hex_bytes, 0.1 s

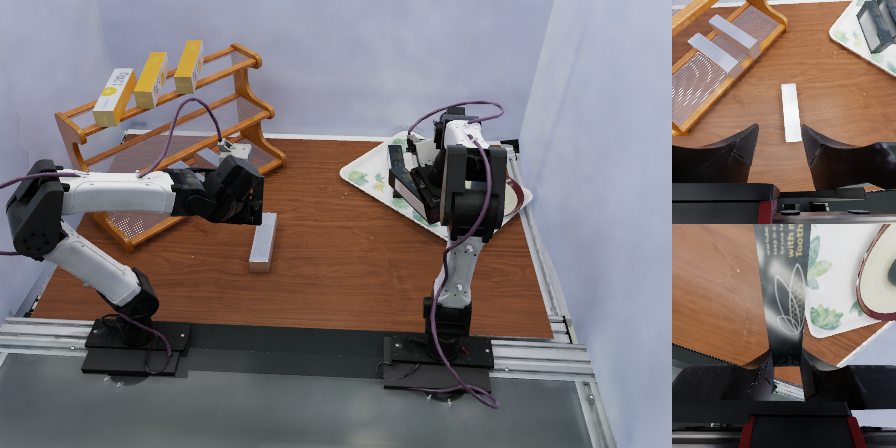R 229 876 1001, -17 94 29, 89 1 45, 36. L -199 843 969, 9 51 85, 99 0 -11, 66. Camera 1005, 1 67 74, 100 -1 0

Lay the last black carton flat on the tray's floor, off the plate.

7DE91380A828804781FFF72E8658437EC7FD81F3C2
